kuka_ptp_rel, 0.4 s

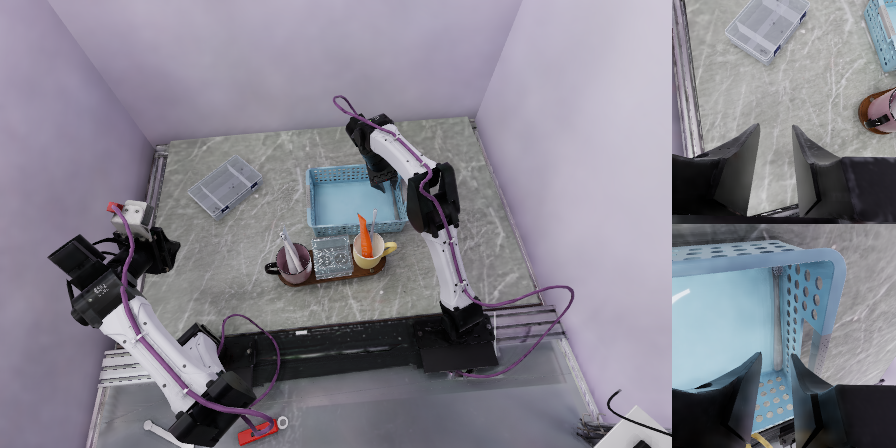R joints 21 137 124 -77 23 20, 425 -200 81, 15 -36 -92, -2 -93 36, 29. L joints 43 44 55 -57 47 35, 207 347 261, 85 -21 -48, -23 -97 2, 34. Camera -148 -1 940, 47 -3 -88, -10 -100 -2

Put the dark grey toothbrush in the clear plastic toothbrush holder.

R: PTP_REL {A1 -0.44, A2 -1.15, A3 -3.51, A4 4.95, A5 0.18, A6 -0.64}
R: GRIP(15.1)
L: GRIP(34.0)
